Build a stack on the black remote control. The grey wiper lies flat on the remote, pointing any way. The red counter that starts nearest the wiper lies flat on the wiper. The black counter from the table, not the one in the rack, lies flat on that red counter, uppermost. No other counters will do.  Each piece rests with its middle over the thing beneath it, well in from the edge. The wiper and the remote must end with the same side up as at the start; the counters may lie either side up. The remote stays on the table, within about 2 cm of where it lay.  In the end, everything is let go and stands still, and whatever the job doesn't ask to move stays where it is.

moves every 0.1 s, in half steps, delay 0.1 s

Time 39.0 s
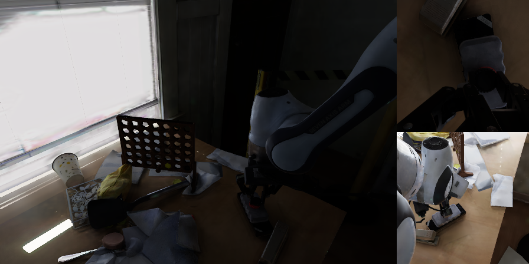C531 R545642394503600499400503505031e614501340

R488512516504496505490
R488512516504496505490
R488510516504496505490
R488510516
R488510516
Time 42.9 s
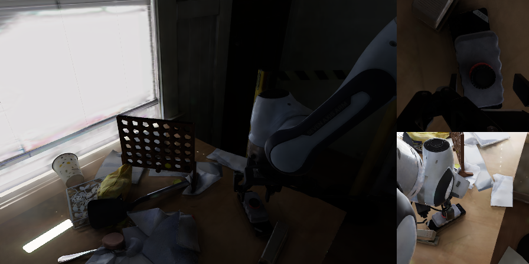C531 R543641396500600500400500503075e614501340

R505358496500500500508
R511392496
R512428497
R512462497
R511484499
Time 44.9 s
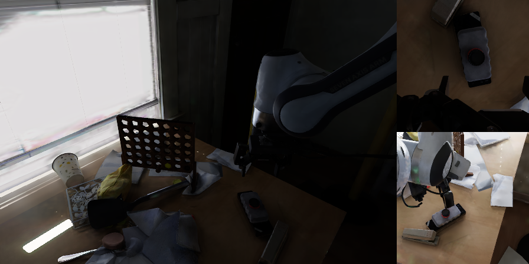C531 R543620396500600500400500503088e625493333

hold
hold
hold
hold
hold
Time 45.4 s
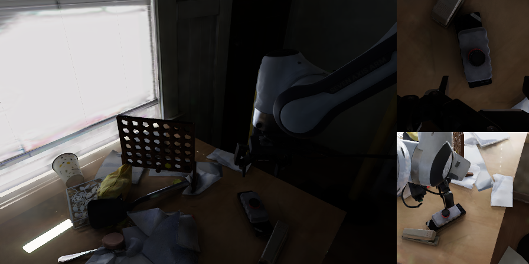C531 R544620396500600500400500503088e625493333

hold
hold
hold
hold
hold
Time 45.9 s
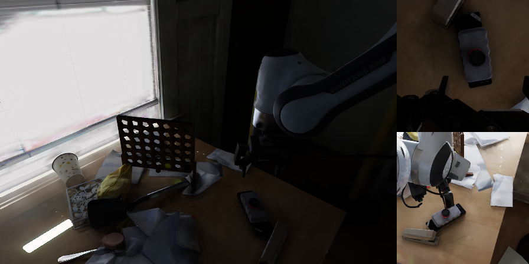C531 R544620396500600500400500503088e625493333

done
